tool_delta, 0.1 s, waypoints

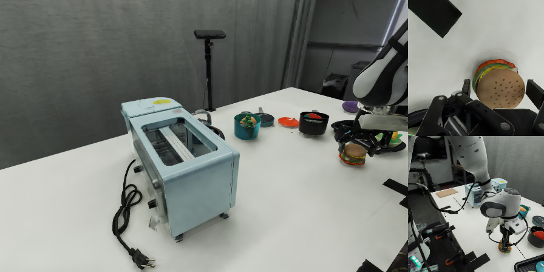R 519 419 576, 1 100 1, -96 1 26, 83. Camera 458, -1 50 86, 100 2 0

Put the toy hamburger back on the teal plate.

R499502499500501498460
